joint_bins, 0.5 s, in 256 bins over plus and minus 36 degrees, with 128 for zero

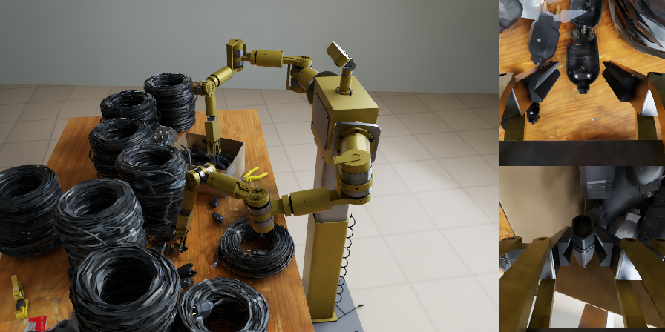R joints 2 58 -7 -66 109 70 69, 471 -176 138, -2 38 -92, -40 -85 -34, 25. L joints 10 77 -2 -42 -76 72 -27, 639 251 35, 21 -7 -98, -33 -94 -1, 61. Camera 492 1559 1326, -9 -82 -56, -99 11 0

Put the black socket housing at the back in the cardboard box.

128 128 128 128 128 128 128 198 128 128 128 128 128 128 128 86
